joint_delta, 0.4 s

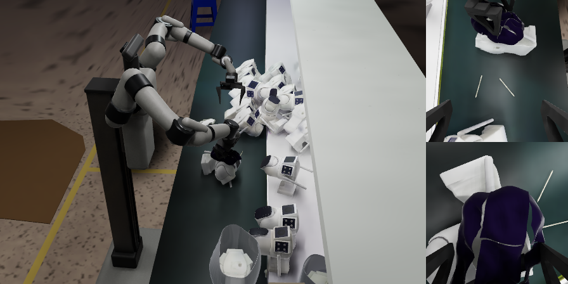R joints -61 29 -78 -94 -11 -16 -61, 347 64 136, -25 32 -91, 40 89 21, 84. L joints -56 93 -60 -113 34 -6 -67, 357 259 276, 0 -61 -80, -100 -1 0, 89. Camera 477 -1533 1278, -9 82 -56, 99 11 0

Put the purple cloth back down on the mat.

R498489500507491503501463
